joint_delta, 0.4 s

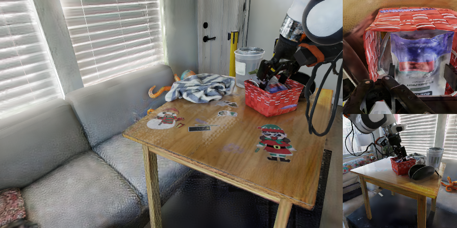R joints -17 -24 13 -152 1 149 14, 476 -43 78, 33 -10 -94, 30 96 0, 70. Camera 140 595 348, 72 -51 -47, -61 -79 -7

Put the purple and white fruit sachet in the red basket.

R499495501498500497500460
